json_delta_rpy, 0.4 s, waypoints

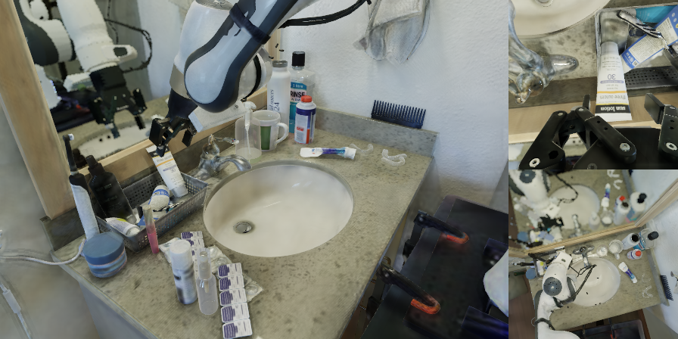R 716 141 138, 41 8 -91, -4 100 7, 74. Camera 112 573 503, 55 -66 -51, -77 -64 -1

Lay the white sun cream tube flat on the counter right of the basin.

{"arm": {"position": {"x": 30.8, "y": 5.1, "z": -54.9}, "rotation": {"roll": -1.1, "pitch": -0.3, "yaw": -0.9}, "grip": 0.84}}
